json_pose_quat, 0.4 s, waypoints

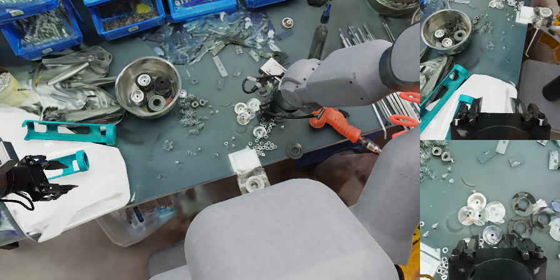R 419 -250 14, 18 10 -98, 49 -87 0, 44. L 356 256 187, 10 -46 -88, -97 -23 1, 49. Camera 59 27 1076, 30 -10 -95, -31 -95 0
{"right": {"position": [0.419, -0.250, 0.014], "rotation": [0.028, -0.962, -0.252, -0.101], "gripper": 0.044}, "left": {"position": [0.356, 0.256, 0.187], "rotation": [0.153, 0.761, -0.602, 0.188], "gripper": 0.049}}

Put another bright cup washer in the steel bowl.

{"right": {"position": [0.420, -0.249, 0.011], "gripper": 0.020}, "left": {"rotation": [0.153, 0.761, -0.601, 0.188], "gripper": 0.050}}
